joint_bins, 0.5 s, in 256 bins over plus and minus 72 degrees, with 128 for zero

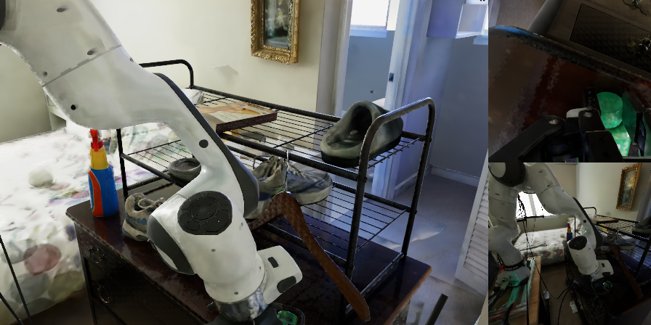R joints -14 23 -16 -131 66 165 -116, 476 -313 20, 35 -2 -94, -40 90 -17, 22. Camera 112 -642 576, 63 68 -38, 73 -68 0

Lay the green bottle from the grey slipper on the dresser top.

128 128 128 128 127 128 129 127
